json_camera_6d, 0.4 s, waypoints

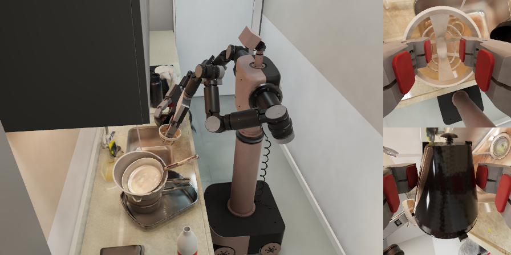R -189 -28 1991, -42 76 -50, 24 63 74, 88. L -117 31 1735, -37 67 65, 15 -65 75, 60. Camera 1190, 0 -83 -56
{"right": {"position": [-0.189, -0.028, 1.991], "rotation": [-0.875, -0.188, 0.445, 0.243, 0.625, 0.741], "gripper": 0.088}, "left": {"position": [-0.117, 0.031, 1.735], "rotation": [-0.918, -0.370, -0.142, 0.146, -0.648, 0.748], "gripper": 0.060}}

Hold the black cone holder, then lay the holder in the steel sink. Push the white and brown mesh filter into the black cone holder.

{"right": {"position": [-0.190, -0.016, 1.978], "rotation": [-0.824, -0.045, 0.564, 0.405, 0.650, 0.643], "gripper": 0.038}, "left": {"position": [-0.120, 0.017, 1.752], "rotation": [-0.900, -0.417, -0.128, 0.238, -0.715, 0.657], "gripper": 0.085}}
